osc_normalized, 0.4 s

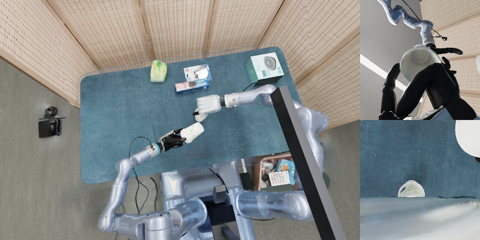R 427 -21 220, -13 9 -99, -7 99 10, 70, tips -23 83 130, -34 139 143, -36 73 93, -45 82 72, -60 80 61. L 317 83 232, 26 -77 58, 57 -37 -73, 72, tips 33 78 131, 46 140 137, 41 79 82, 52 86 67, 65 83 53. Camera 139 135 1113, 28 -4 -96, -15 -99 -1

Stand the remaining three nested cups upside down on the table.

[-0.209, 0.067, 0.127, 0.140, 0.235, -0.007, -0.51, 0.000, 0.000, 0.000, 0.000, 0.000, 0.000, 0.000, 0.000, 0.000, 0.000, 0.000, 0.000, 0.000, 0.000, 0.000, -0.111, -0.046, -0.021, -0.192, 0.146, 0.084, -0.33, 0.000, 0.000, 0.000, 0.000, 0.000, 0.000, 0.000, 0.000, 0.000, 0.000, 0.000, 0.000, 0.000, 0.000, 0.000]
